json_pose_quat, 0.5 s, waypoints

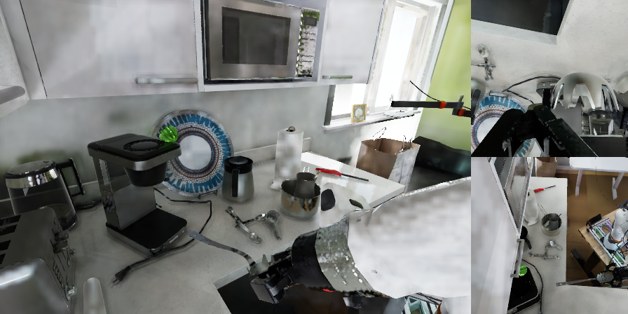R 405 225 229, 62 -30 -72, 38 92 -6, 61. Camera 324 530 562, 40 -84 -36, -90 -43 1
{"arm": {"position": [0.405, 0.225, 0.229], "rotation": [0.359, 0.169, 0.913, -0.099], "gripper": 0.061}}

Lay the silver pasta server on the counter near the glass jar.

{"arm": {"position": [0.386, 0.273, 0.185], "rotation": [0.415, 0.191, 0.884, -0.099], "gripper": 0.021}}
